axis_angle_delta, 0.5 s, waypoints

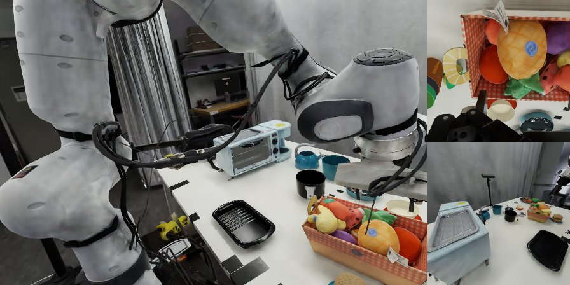R 553 -226 212, 31 8 -95, -30 95 -2, 87. Camera 65 -426 554, 41 86 -31, 86 -48 -18

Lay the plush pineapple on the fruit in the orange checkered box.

position: -1.3 0.3 0.3; rotation: 0.35 0.75 -0.57 2.4
